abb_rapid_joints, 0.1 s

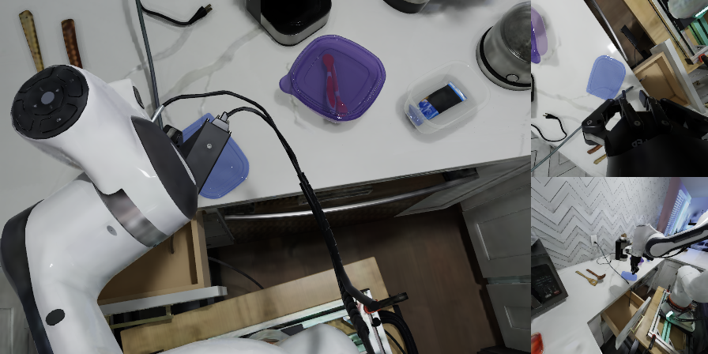R joints 19 -37 -3 -155 -9 122 -27, 350 79 123, 6 -7 -100, -73 68 -10, 35. Camera 136 -28 763, 26 -7 -96, -26 -96 0
MoveAbsJ [18.8,-36.9,-2.9,-154.6,-8.8,121.9,-27.1], vmax, fine, tool0;
g_MoveTo 34.6;

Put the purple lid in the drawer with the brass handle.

MoveAbsJ [13.6,-38.6,-15.4,-155.7,-10.8,128.4,-40.6], vmax, fine, tool0;
g_MoveTo 34.3;
